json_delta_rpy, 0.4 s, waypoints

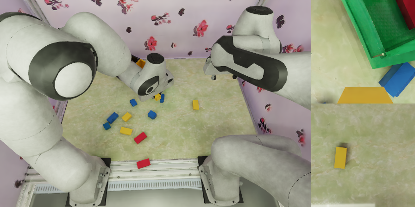R 327 -305 316, -2 -3 -100, 4 -100 3, 78. L 370 -16 115, 4 -2 -100, 52 -85 4, 31. Camera -115 1 851, 51 -1 -86, -2 -100 0

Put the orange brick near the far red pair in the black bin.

{"left": {"position": {"x": 130.0, "y": 101.5, "z": 16.5}, "rotation": {"roll": -3.2, "pitch": -2.3, "yaw": 11.8}, "grip": 0.15}}
